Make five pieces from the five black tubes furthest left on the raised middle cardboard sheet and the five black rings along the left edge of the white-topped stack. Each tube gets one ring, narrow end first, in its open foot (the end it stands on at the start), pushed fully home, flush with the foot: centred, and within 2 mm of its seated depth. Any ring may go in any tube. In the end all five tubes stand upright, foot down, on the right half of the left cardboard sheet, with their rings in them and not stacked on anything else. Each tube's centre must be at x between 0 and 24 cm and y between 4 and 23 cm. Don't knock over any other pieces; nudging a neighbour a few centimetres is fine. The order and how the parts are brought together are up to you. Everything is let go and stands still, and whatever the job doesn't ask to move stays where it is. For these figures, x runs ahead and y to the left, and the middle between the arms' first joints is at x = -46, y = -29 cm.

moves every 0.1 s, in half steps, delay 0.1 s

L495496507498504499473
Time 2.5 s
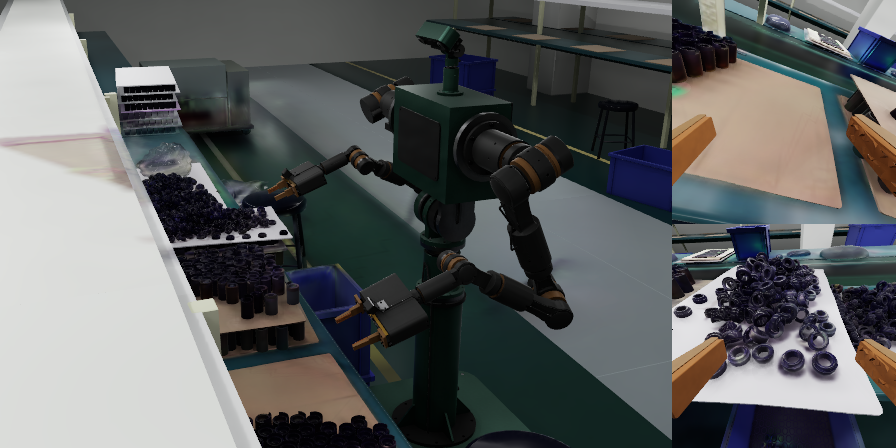C520 R452680808413536467466503594072e578689860 L505688601411533468457469585072e629701656

R501504503 L492502516496510499474
R501504503 L479494535494522500482
L472488549492530499493
L462478563485540499500
L454472575484548498500
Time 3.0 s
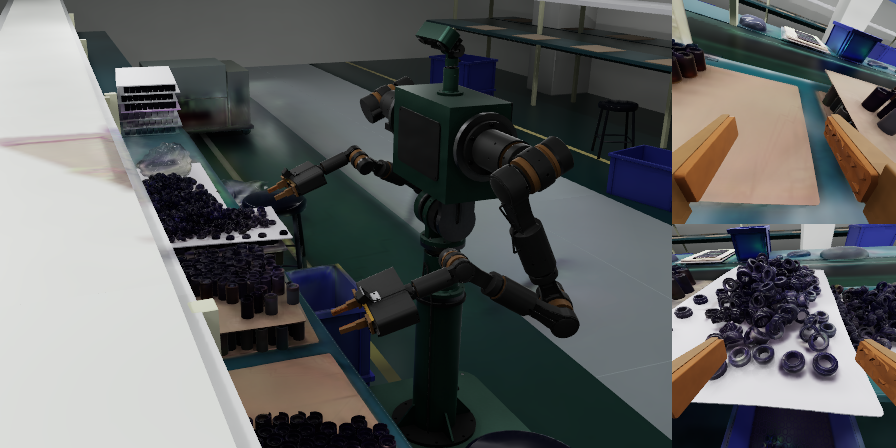C520 R452680808413536467466503594072e578689860 L499684609407531482474474593047e629701643

L447474576483550500500
L444478573481550500500
L441492570481548500500
L438498567482548502500
L439510557483544500500e426436369
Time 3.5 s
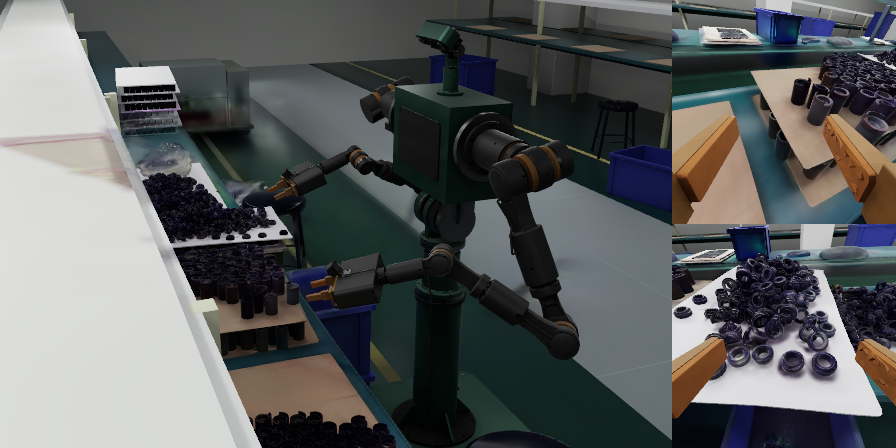C520 R452680808413536467466503594072e578689860 L484677631407530522519489597046e618694608

L443514547484538498500e422430387
L455514537487532500500
L463510527489524500500
L475510516494514498500
L484506509496510499500
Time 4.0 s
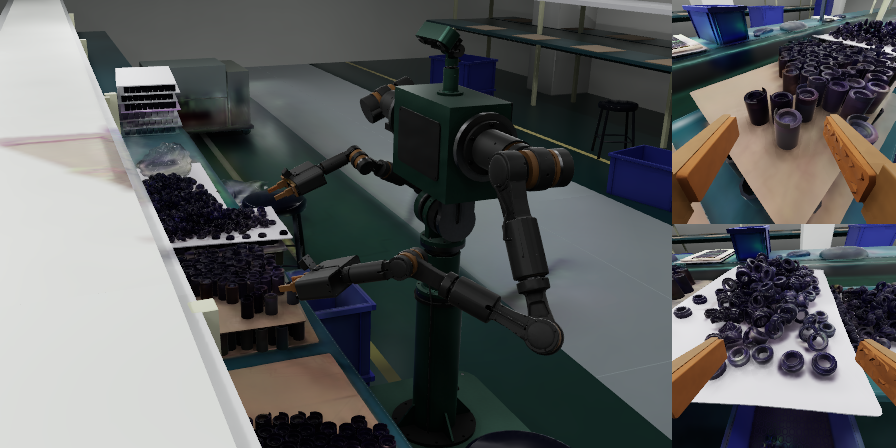C520 R452680808413536467466503594072e578689860 L472678643417533545548500588046e601680584

L495506502
L499506497
L501508496
L499508496
L499508496
L501508498
L501504498
hold
L494514504
L488524510
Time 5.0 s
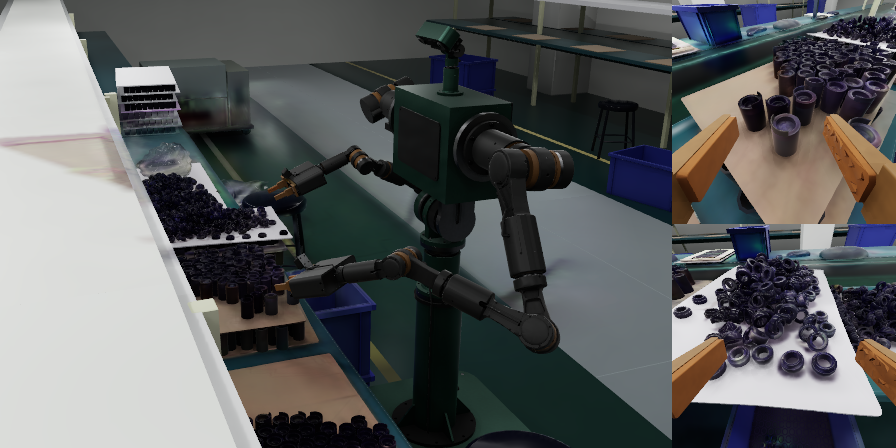C520 R452680808413536467466503594072e578689860 L470679643419534547551501586046e598677582

L477540517
L470554523
L473548522
L474538518
L478524513
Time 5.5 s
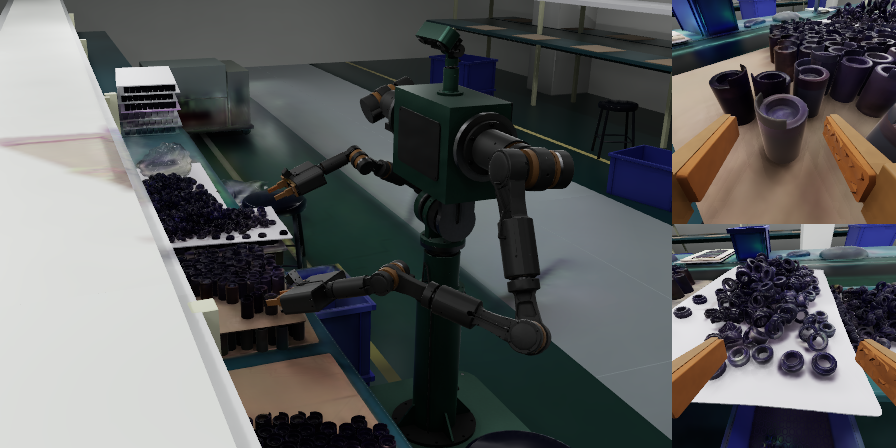C520 R452680808413536467466503594072e578689860 L465691648419534547551500586046e595682587

L483516511
L492508505502500501460
L499502502502500501460
L500500500500500500463
L500500500500500500473
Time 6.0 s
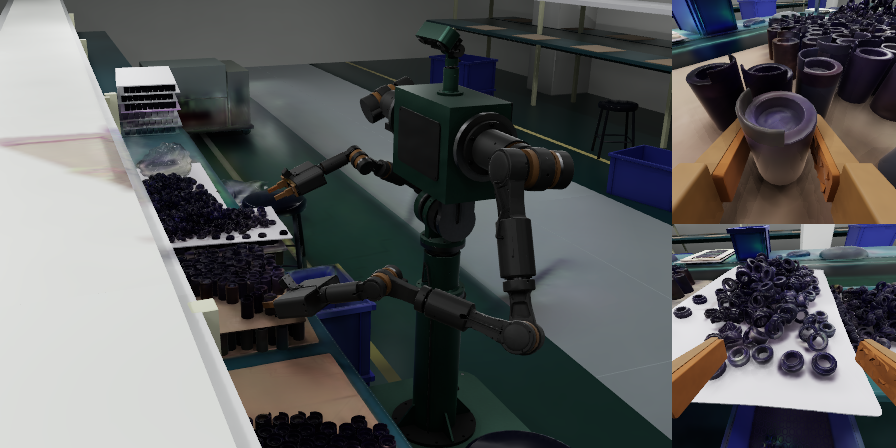C520 R452680808413536467466503594072e578689860 L462693650419534548551500586027e592684590

L500500500500500500474
L500500500500500500474
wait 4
L500486500
L500472500
L500442500
L500414500
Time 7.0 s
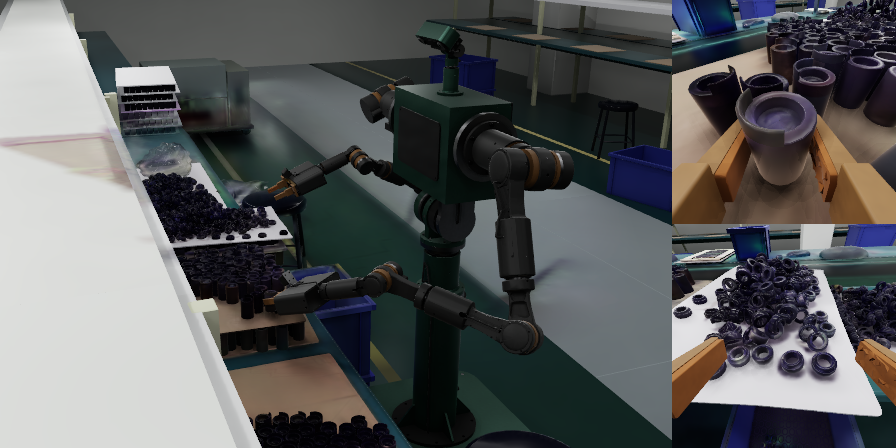C520 R452680808413536467466503594072e578689860 L462690650419534548551500586026e591683590

L491412514
L483426528
L470454566498504499490
L456478597496506499490
L448492620496508499490
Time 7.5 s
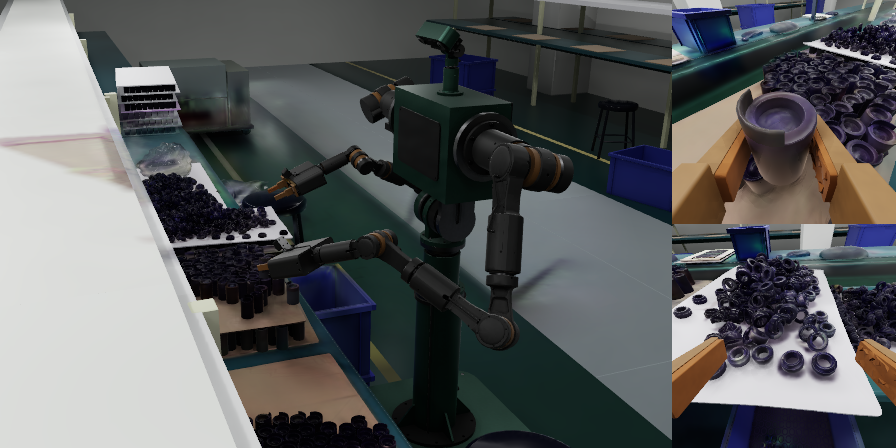C520 R452680808413536467466503594072e578689860 L457673659420535548552501586026e578682594

L444492631497510501490
L443494635498508499490
L444494633496508499490
L445492633496510499490
L444492633496508499490e432486618
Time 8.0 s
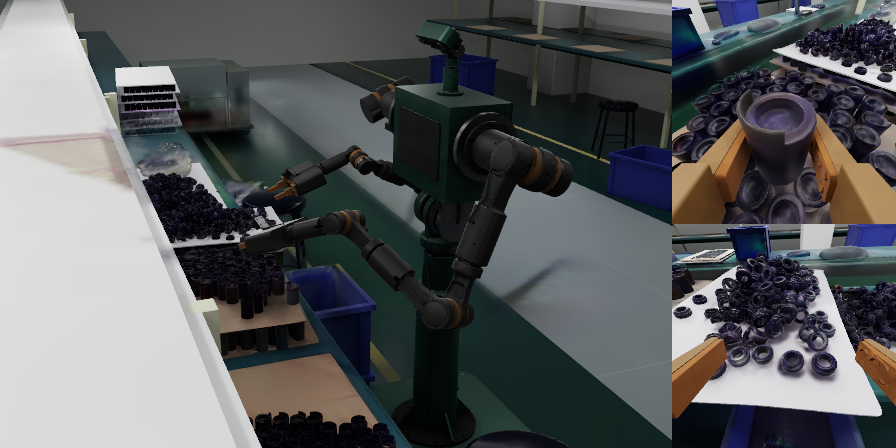C520 R452680808413536467466503594072e578689860 L443673693424538553558503581026e555683618

L444494633496508499490e440482625
L445494635498508499490
L444494631498508499490
L446494632496508499490
L446492632496508499490e455434620
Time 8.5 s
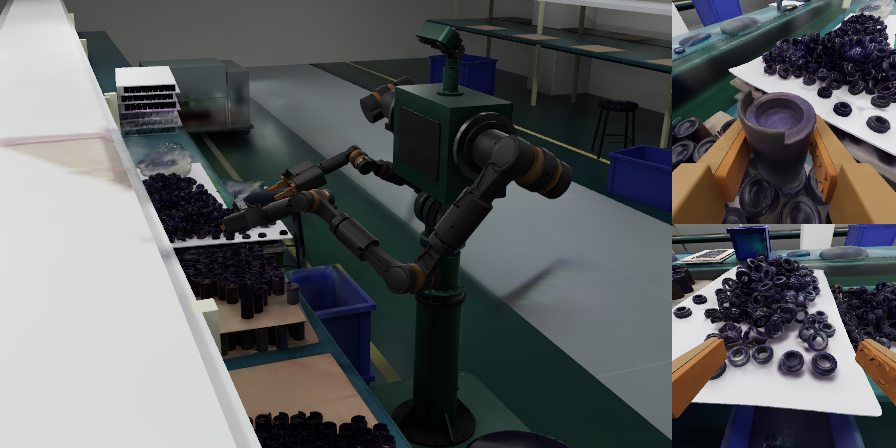C520 R452680808413536467466503594072e578689860 L427674727428542556563505577026e539674647

L446492632496508499490e460420622
L453494619499508497490
L458492604496508499490
L468508571
L477518551
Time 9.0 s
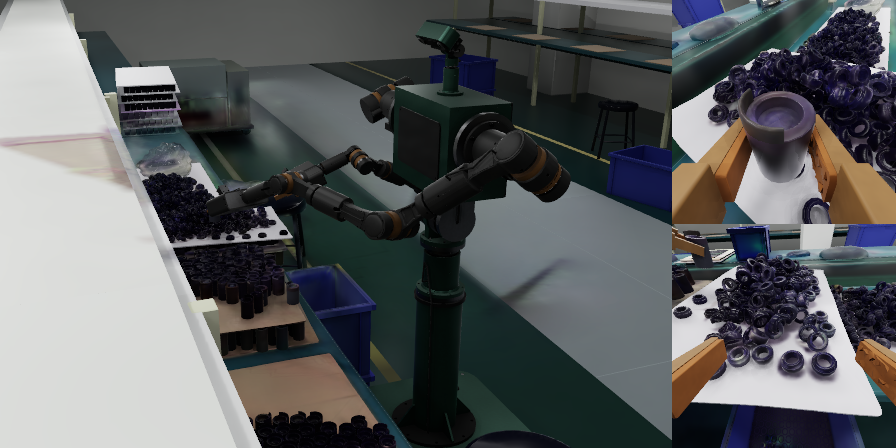C520 R452680808413536467466503594072e578689860 L414674756433544559569508572026e528653671

L490524528
L497522509
L499512502
hold
hold
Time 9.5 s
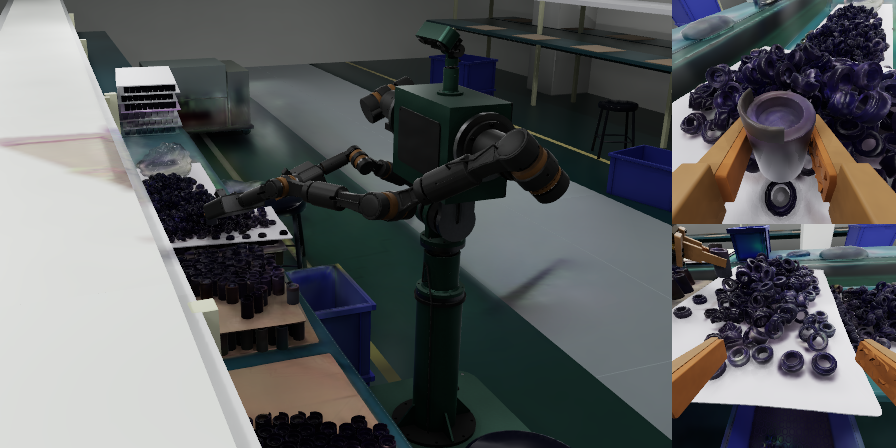C520 R452680808413536467466503594072e578689860 L412679761433545559569508572026e527645678

hold
L507506492
L514512484
L513524481
L512530485
L508528490
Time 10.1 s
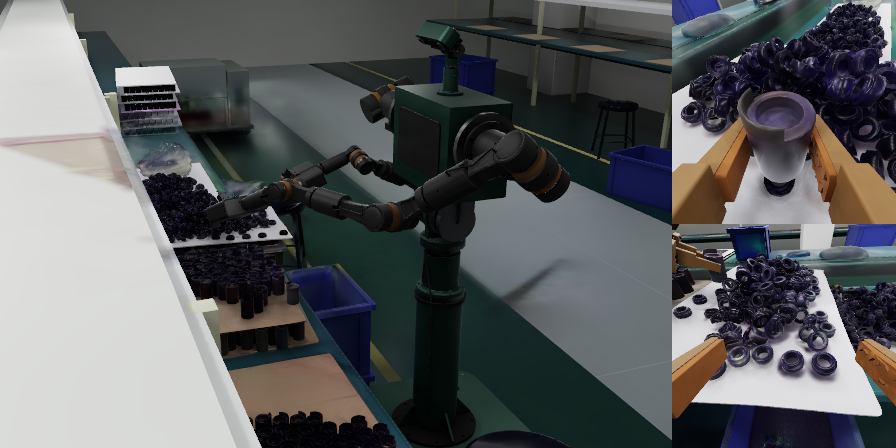C520 R452680808413536467466503594072e578689860 L414681759433545559569508572026e529651675

L504528495
L501524498
L501520498
L501518498
L501520496
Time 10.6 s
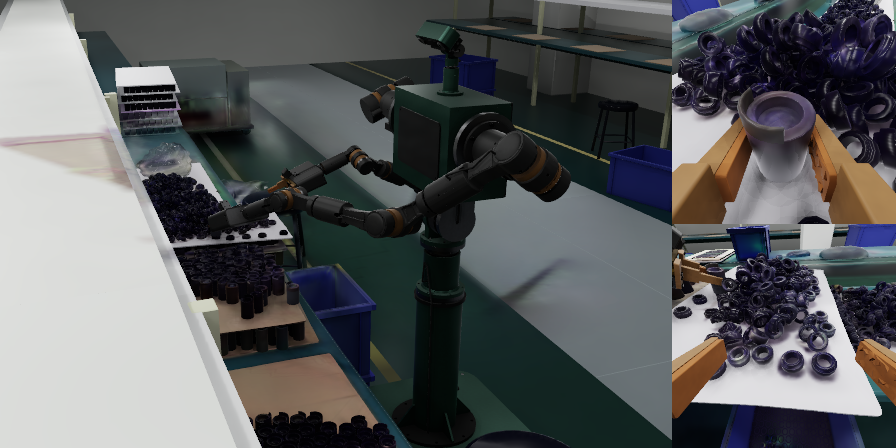C520 R452680808413536467466503594072e578689860 L415686758433544559569507572026e530654674

L501518496
L501516498
L501512498
L501504498
L500492500
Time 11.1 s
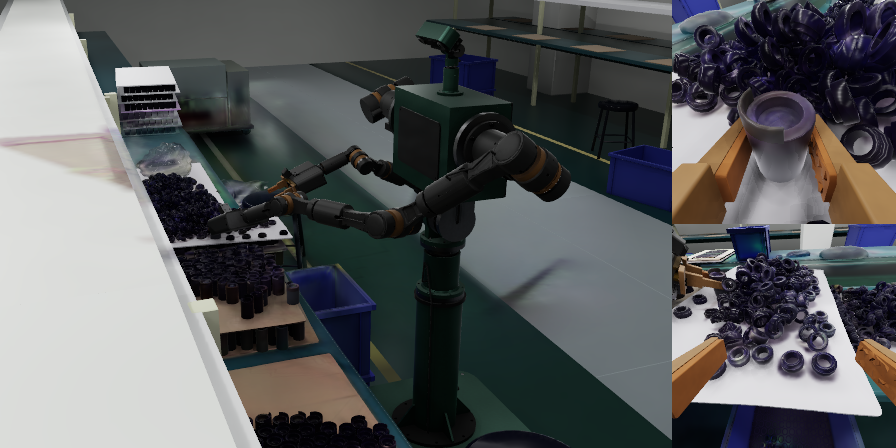C520 R452680808413536467466503594072e578689860 L415688758432543560569508572026e530654674

L499480502
L499466504
L497456508
L491450512
L489448513
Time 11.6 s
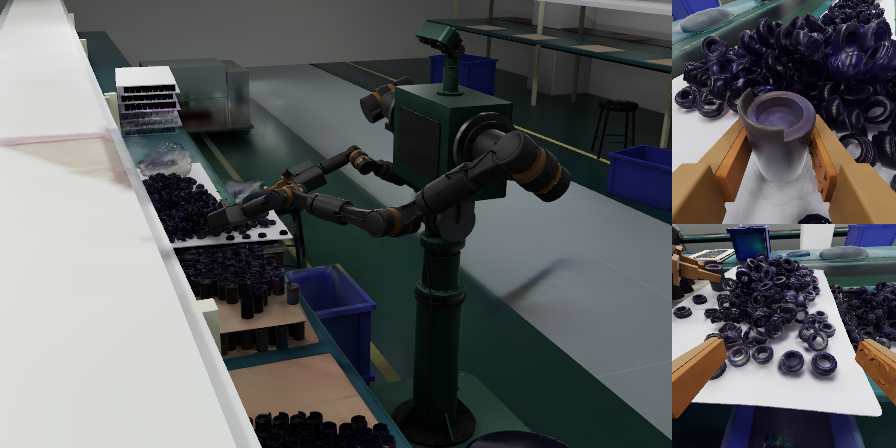C520 R452680808413536467466503594072e578689860 L415684758433545559569508572026e529653674

L491456512
L495472509
L497488503
L499496502
hold
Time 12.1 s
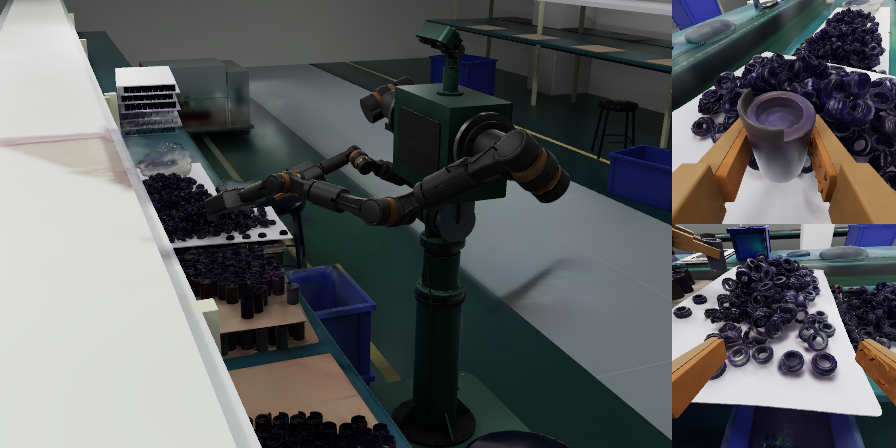C520 R452680808413536467466503594072e578689860 L413675760433544559569509572026e528648676

hold
L507498488
L513498475500498500490
L526498446502494501490
L537498422502490501490
L539504391502488501490
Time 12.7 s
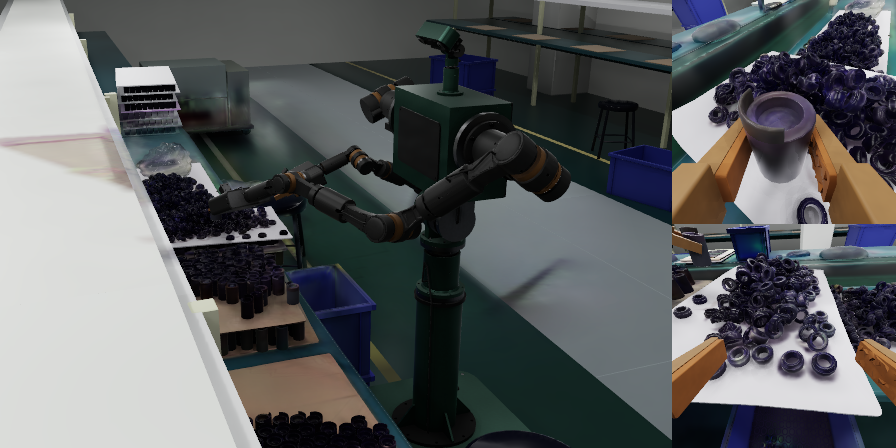C520 R452680808413536467466503594072e578689860 L417673752431544557567508574026e531658669

L539504374504486501490
L533508363504484501490e556582439
L527508361502486501490e552566444
L525506360504486501490
L523504359503484503490
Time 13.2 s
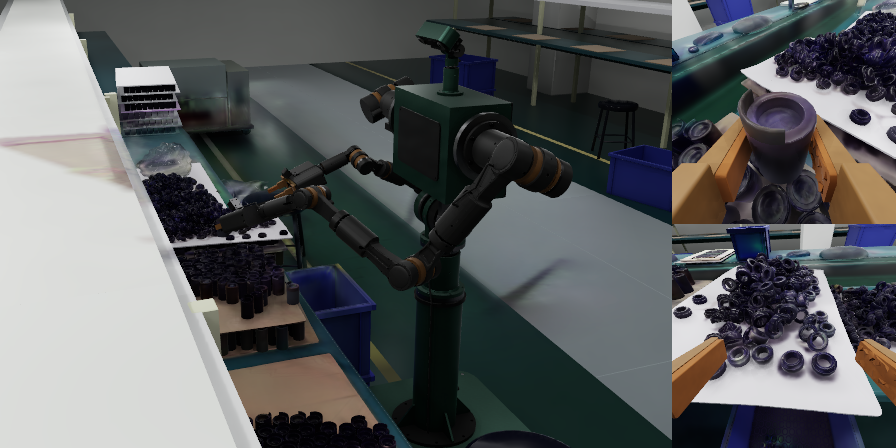C520 R452680808413536467466503594072e578689860 L426673719423541549556507582026e543678652

L523506359502484501490
L522506361502484501490
L522504361503486503490
L525506360504486501490
L524504358502484501490
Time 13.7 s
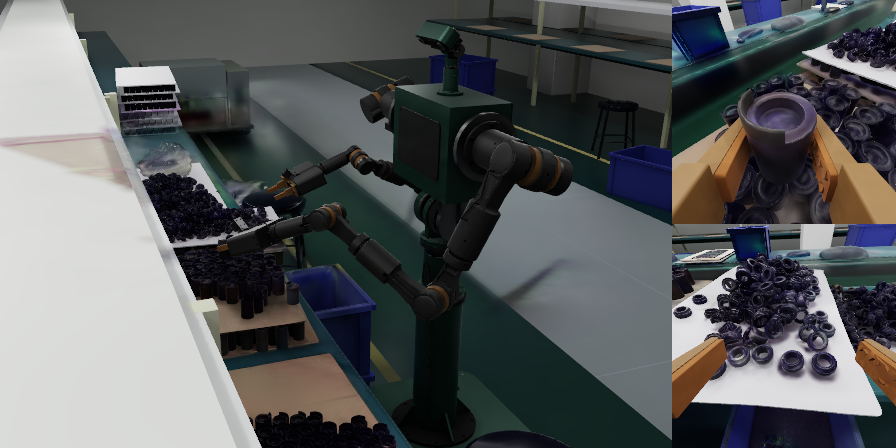C520 R452680808413536467466503594072e578689860 L432673682416538539544505589026e555687634

L522502361501484503490
L522504361501484503490
L525506360502486501490
L525504360502486501490
L524502358502484501490
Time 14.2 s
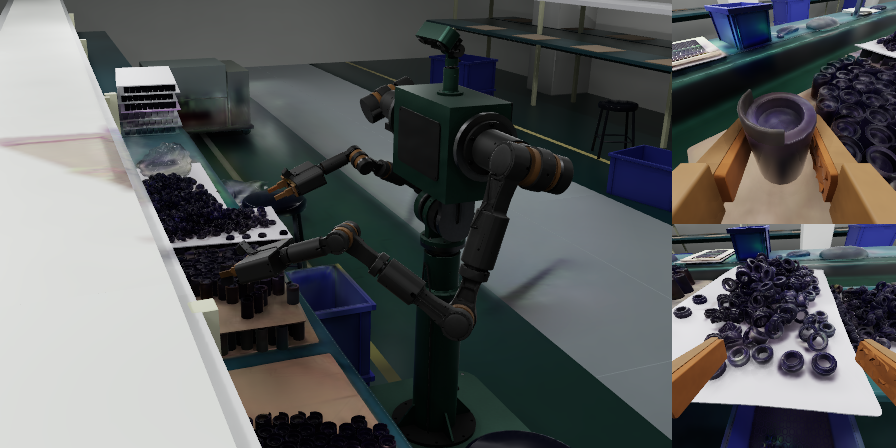C520 R452680808413536467466503594072e578689860 L438674645411536528532503595026e567689616

L524502358502484501490
L523502359501484503490
L522510368501484503490
L522520374502486501490
L517552406502490501490
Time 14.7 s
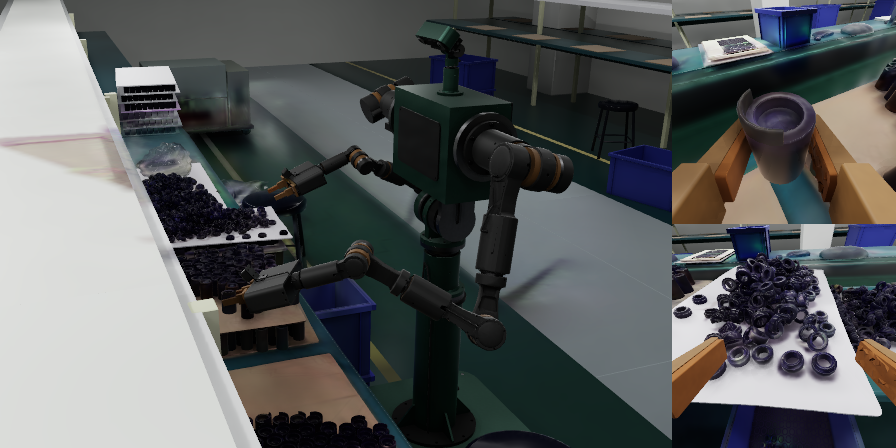C520 R452680808413536467466503594072e578689860 L444675610407534517518501598026e579687601

L513580435500494500490
L509602469
L504606489
L503590499
L502572501
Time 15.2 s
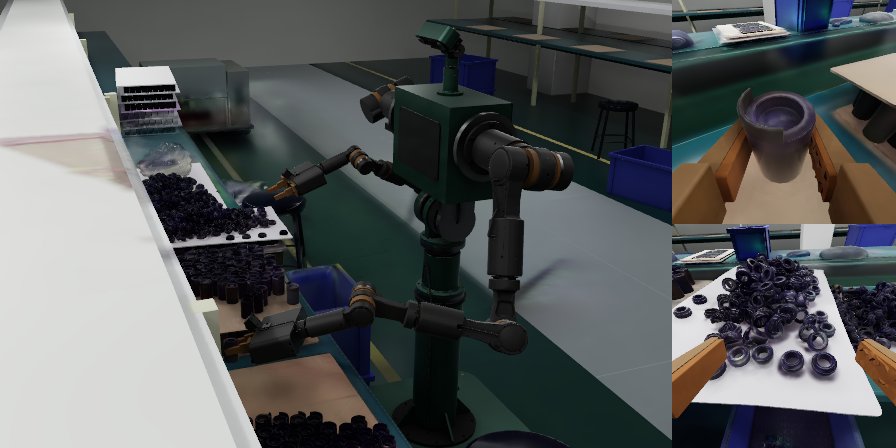C520 R452680808413536467466503594072e578689860 L446697597407533513514501599026e588688598

L502550501
L502536501
L500526500
L501522503
L501510503
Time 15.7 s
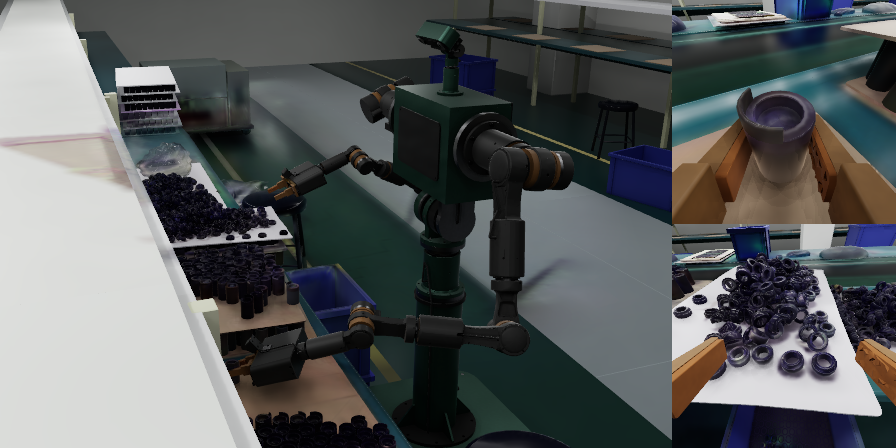C520 R452680808413536467466503594072e578689860 L445707597407533513514501599026e589689599

hold
hold
hold
L500502500500500500521
L500500500500500500521
L500500500500500500517
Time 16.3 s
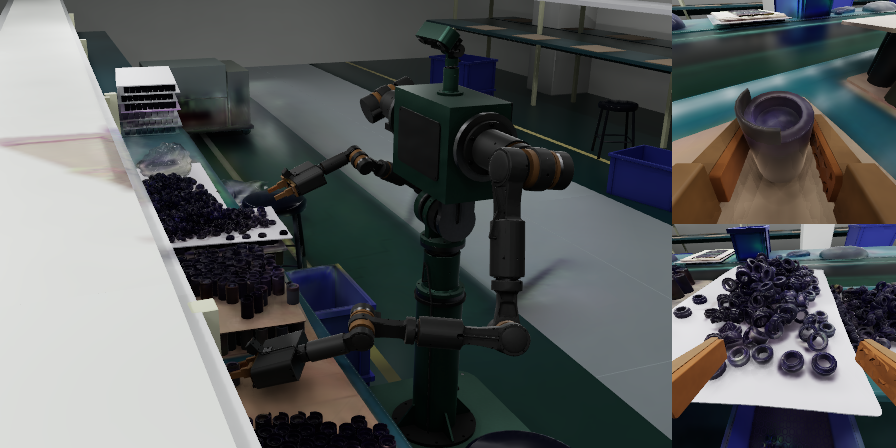C520 R452680808413536467466503594072e578689860 L446708597407534513514501599034e590689599

L500500500500500500505
hold
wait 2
L504488499
L507476498
L520450499
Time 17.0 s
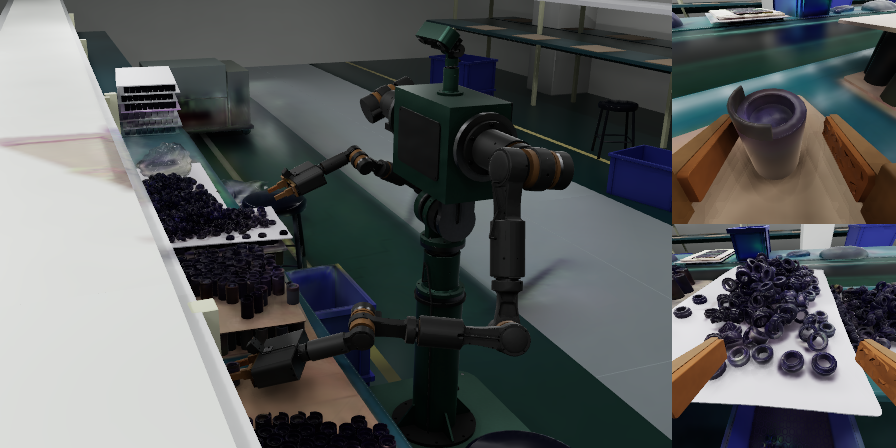C520 R452680808413536467466503594072e578689860 L446707598407534514515500599046e591689599

L530426498
L545420523498506499500
L557422548499512497500
L567428569498516495500
L572434583498518493500
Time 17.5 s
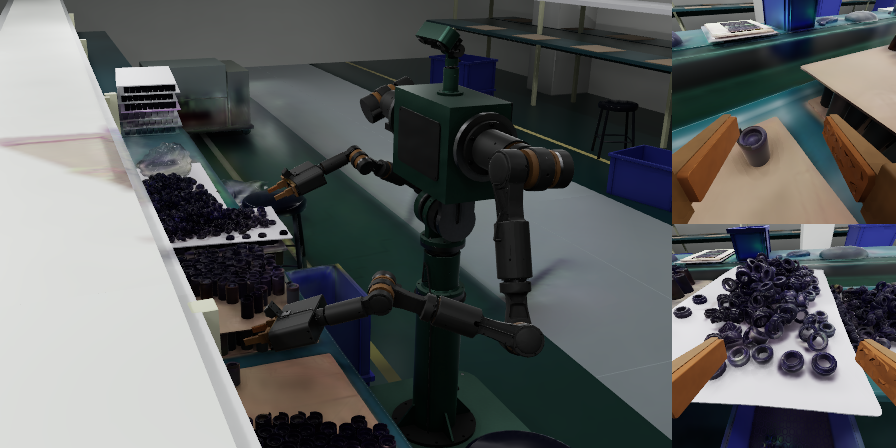C520 R452680808413536467466503594072e578689860 L457688605408535519521500598046e596688596

L570450600498520493500
L565464609496520494500
L558488617498520493500
L549506622498520493500
L541512615498520495500
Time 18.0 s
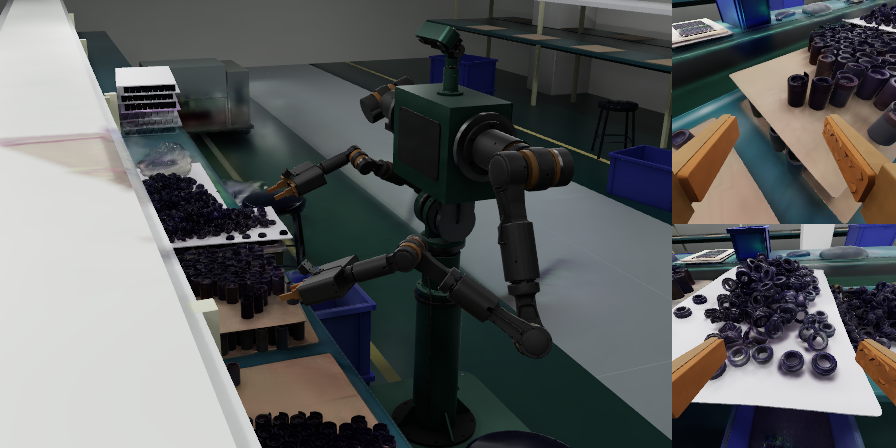C520 R452680808413536467466503594072e578689860 L475679633416542534538502593046e600689597

L535514604499518496500
L528510582499512496500
L523508566499510496500
L516504544501508498500
L509502527
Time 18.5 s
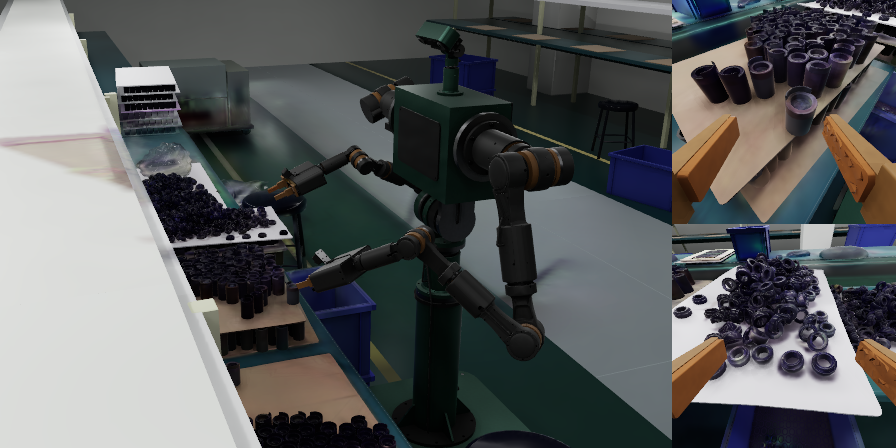C520 R452680808413536467466503594072e578689860 L482682655423546543549501587046e599694605

L504502512
L501500504
hold
hold
L492510504
L486518510
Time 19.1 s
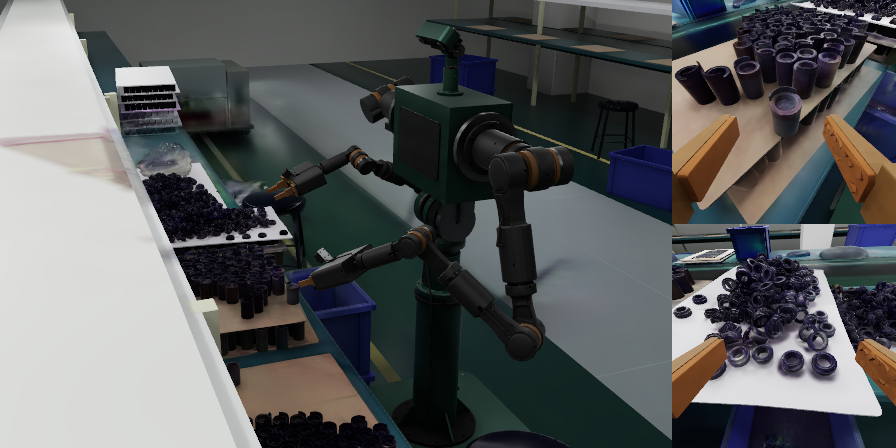C520 R452680808413536467466503594072e578689860 L483683657423546544550500587046e599695607

L474530520
L465538528
L466534524
L472528518
L480520514
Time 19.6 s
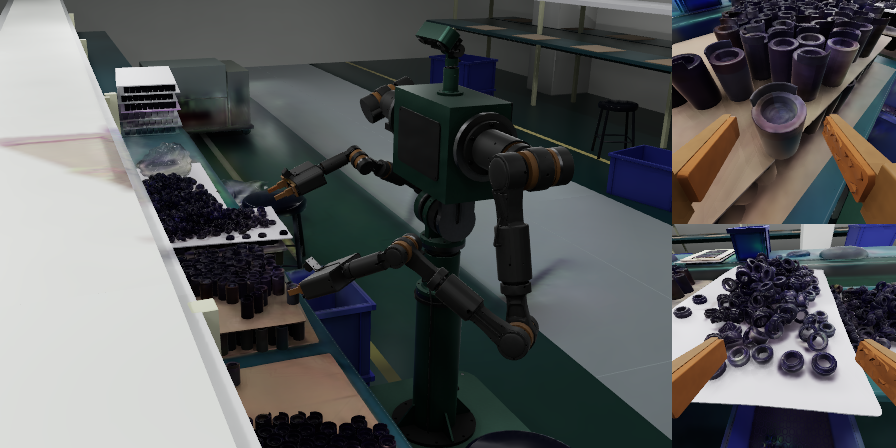C520 R452680808413536467466503594072e578689860 L476691662423546544550500587046e596697612

L486514510
L492506504500500500460
L497502501500500500460
L498500499500500500463
L500500500500500500473
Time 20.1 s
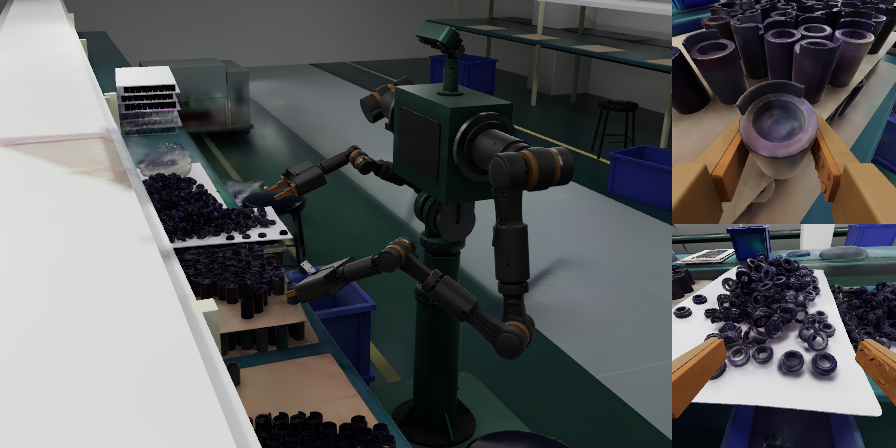C520 R452680808413536467466503594072e578689860 L474693664423546544550500587027e594698614

L500500500500500500474
L500500500500500500474
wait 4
L500486500
L500472500
L498440499
L498416499
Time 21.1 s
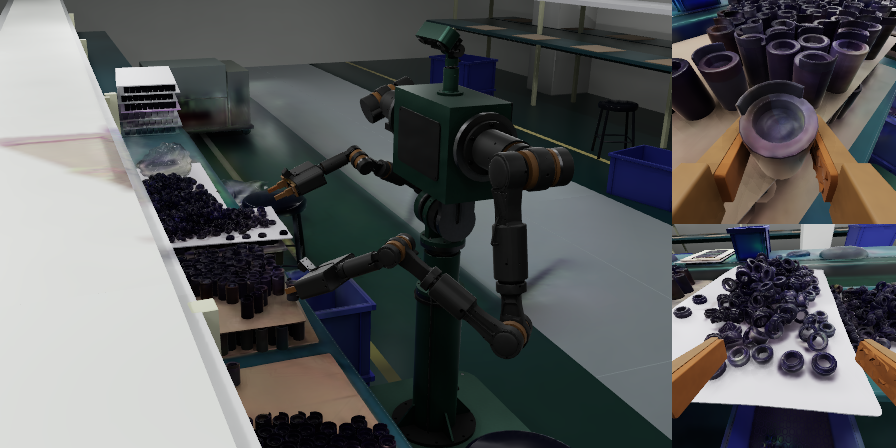C520 R452680808413536467466503594072e578689860 L474690664424547544550500587026e591697614

L490414516
L483424530499502502490
L464452564498506499490
L450476592496508501490
L441490615496510499490
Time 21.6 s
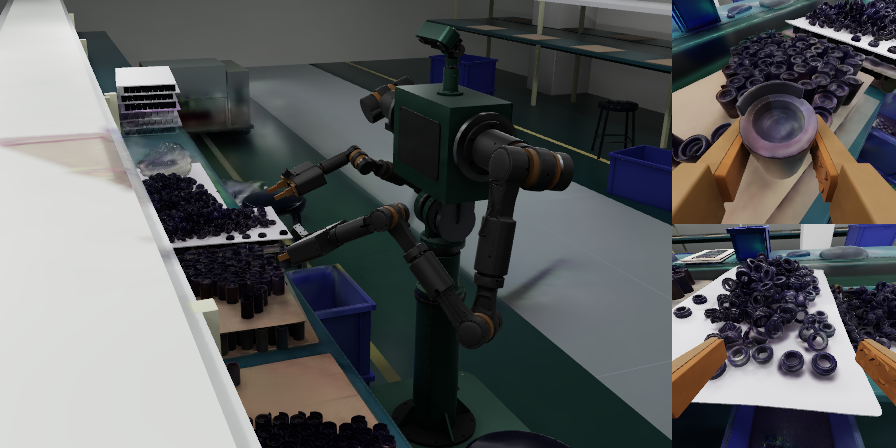C520 R452680808413536467466503594072e578689860 L468673673424548545552501585026e573693618

L437492622496510499490
L434492625496510499490
L433492627496510499490
L434490625494510498490
L435492626494510498490e439458604
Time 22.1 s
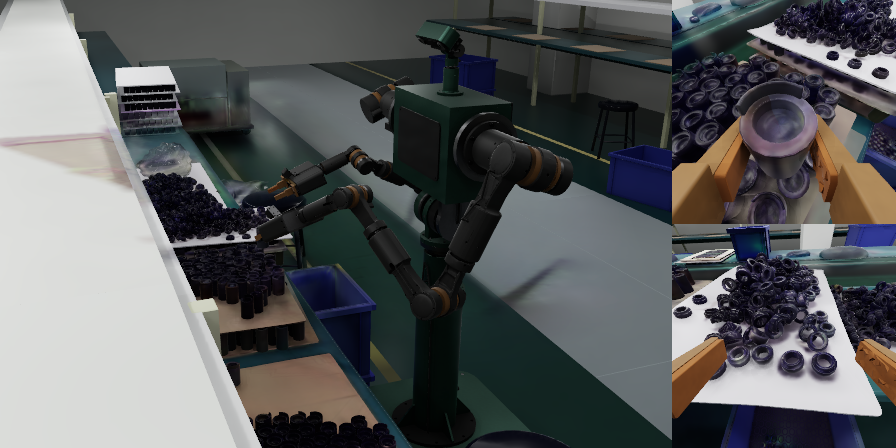C520 R452680808413536467466503594072e578689860 L451673705430552549559504580026e552685637

L435492626496510501490e448454609
L437492628498510499490
L436490624496508499490
L437490622494508498490
L443490609496508499490
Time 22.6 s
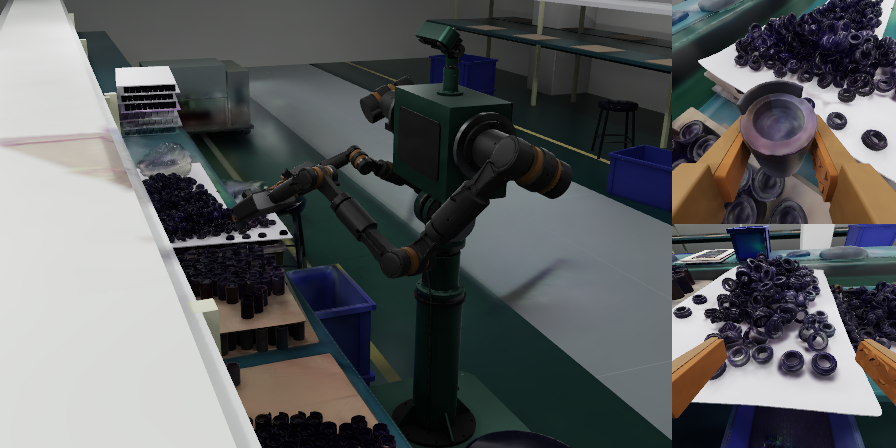C520 R452680808413536467466503594072e578689860 L434672738435555552566507575026e537671661

L451490595496508499490e469418580
L465508568496506499490e484440562
L477522551
L487528525
L495524509
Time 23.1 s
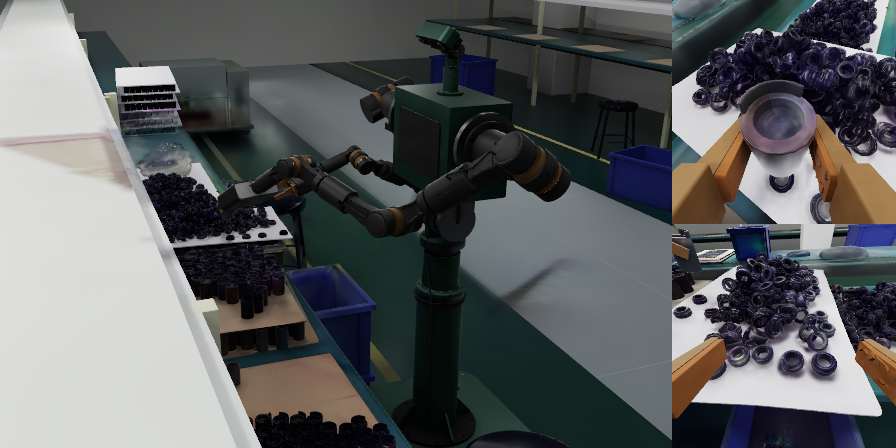C520 R452680808413536467466503594072e578689860 L423675757438557554569508572026e531654676

L499512502
hold
hold
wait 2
L505508491
L512518485
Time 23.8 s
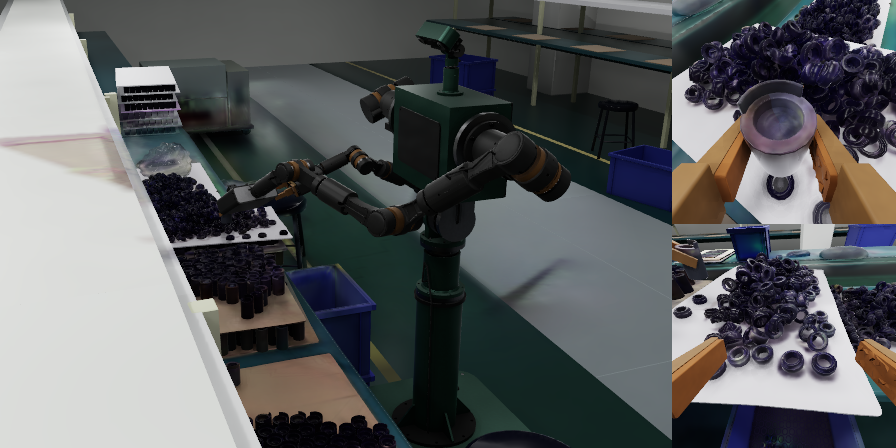C520 R452680808413536467466503594072e578689860 L423676757438557554569508572026e531654676

L512526483
L510530484
L506530489
L504530495
L501526496
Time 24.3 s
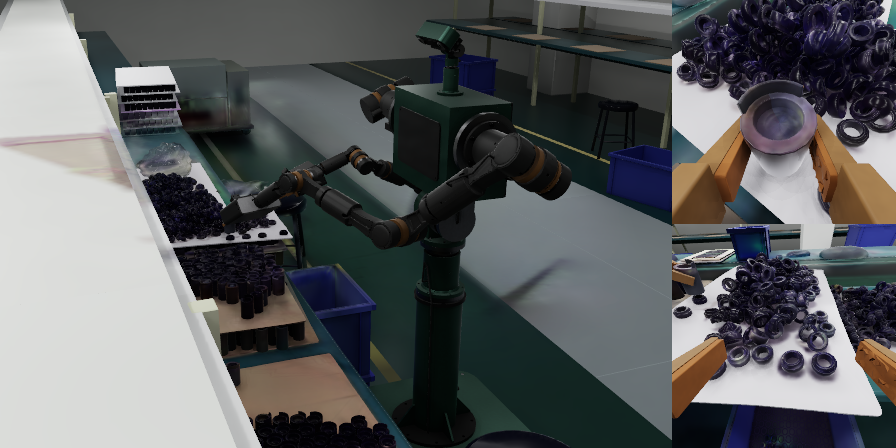C520 R452680808413536467466503594072e578689860 L425683754438557554569507572026e534660674

L501520496
L501520498
L501520498
L501518496
L501516498
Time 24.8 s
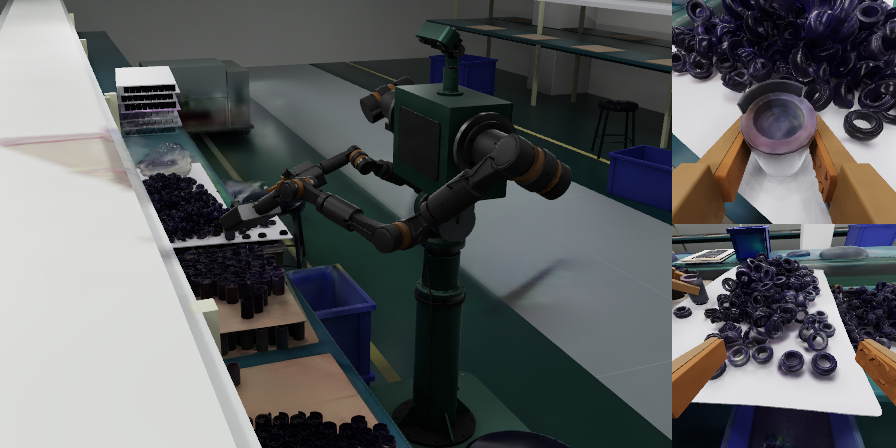C520 R452680808413536467466503594072e578689860 L425687754438556555569507572026e535662673

L500508500
L501504498
L500492500
L499480502
L499466504
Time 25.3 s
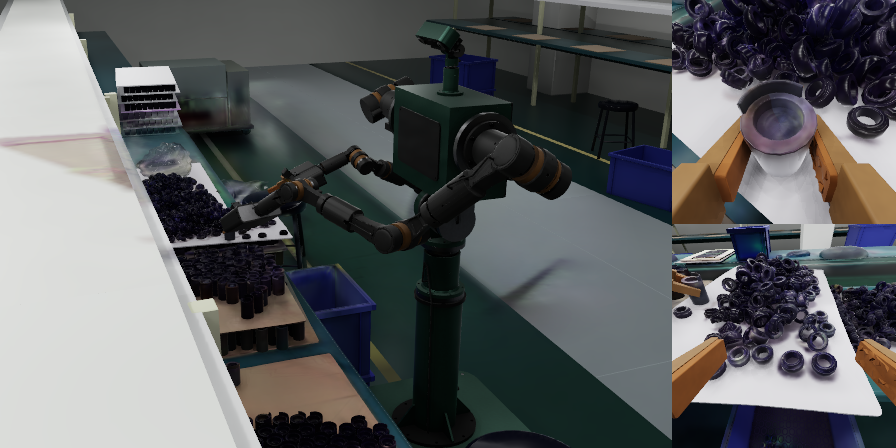C520 R452680808413536467466503594072e578689860 L425688753438556554569508572026e535662674

L497456508
L491450514e491472520
L487446519
L489456517
L492472510
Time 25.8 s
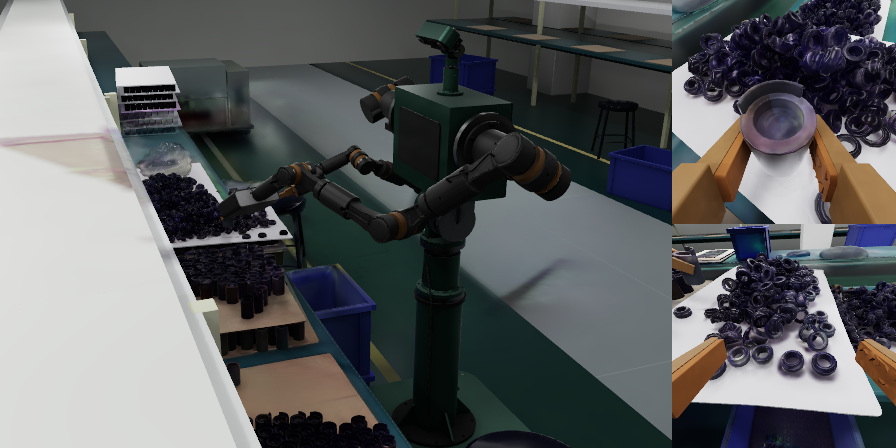C520 R452680808413536467466503594072e578689860 L424677756438557554570508571026e532657677

L497488503
L499496502
hold
hold
L507498488
L513498477500498500490
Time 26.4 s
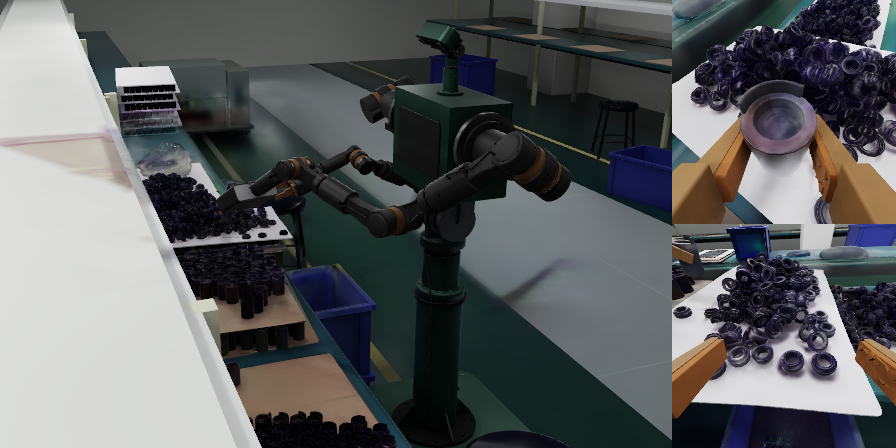C520 R452680808413536467466503594072e578689860 L423675756438557554569508571026e532656677

L523496449502494501490
L535498427502490501490
L539502397504488501490
L539502380504486501490
L533506367502484501490
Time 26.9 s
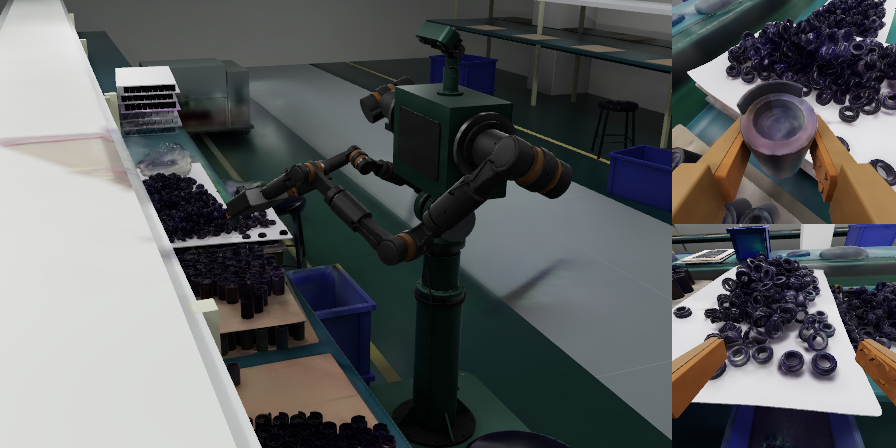C520 R452680808413536467466503594072e578689860 L431673738433555551564507577026e538669667

L527504367503484503490
L523506366503484503490
L523508366502486501490
L523506366502486501490
L524504364504484501490e542534449
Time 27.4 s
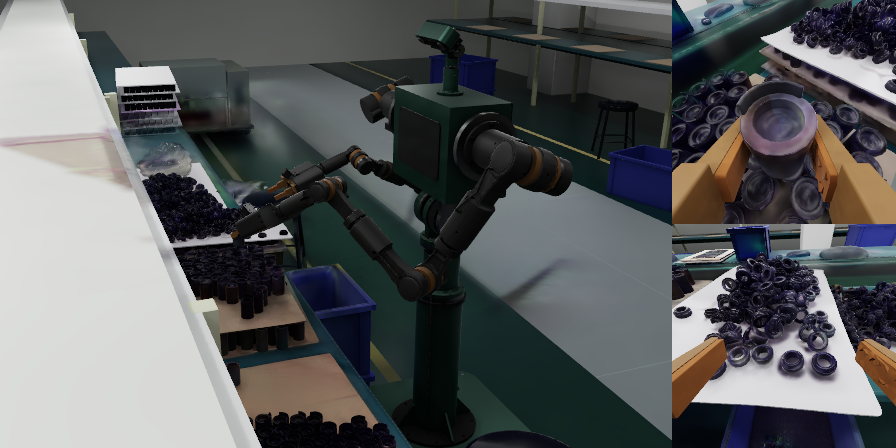C520 R452680808413536467466503594072e578689860 L438673703426552541552506585026e548683651

L524506364504484501490e543530452
L523504366504484501490
L523504366501484503490
L524502364501484503490
L526504365502484501490
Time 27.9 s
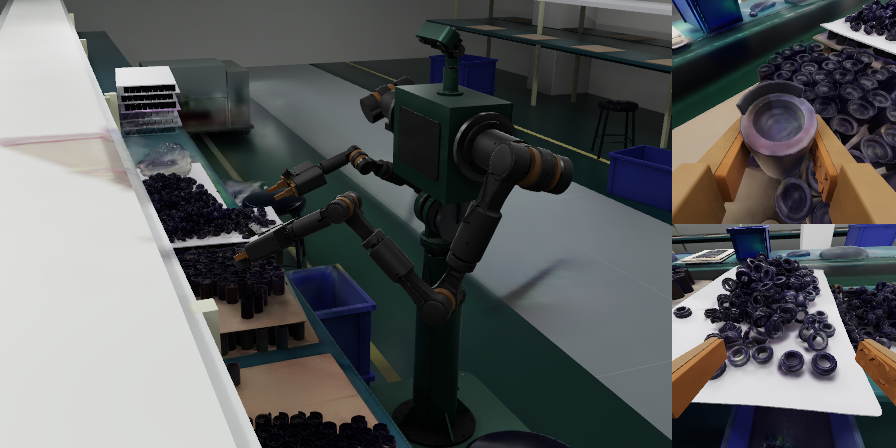C520 R452680808413536467466503594072e578689860 L444673667419550532539505592026e559690636

L524502364502484501490
L524504364502486501490
L524502364503484503490
L524502362501484503490
L524504364502484501490
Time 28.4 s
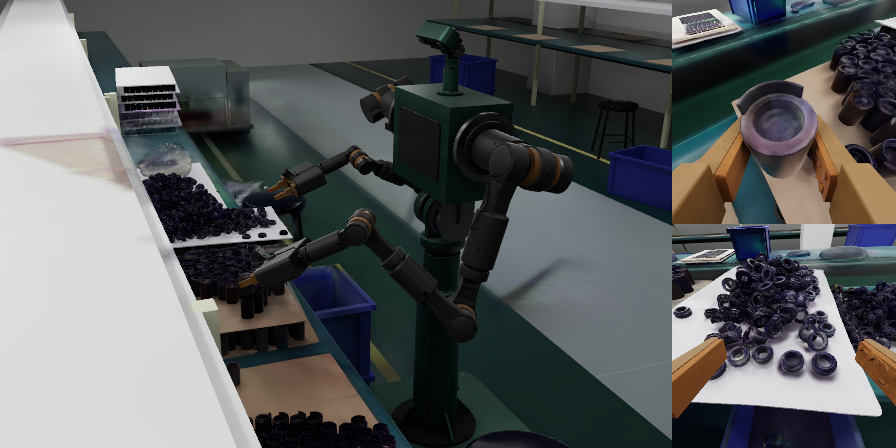C520 R452680808413536467466503594072e578689860 L450674631415548522526502597026e569692621

L523512372502484501490
L521524384502484501490
L516556414502490501490
L512584443
L508602473
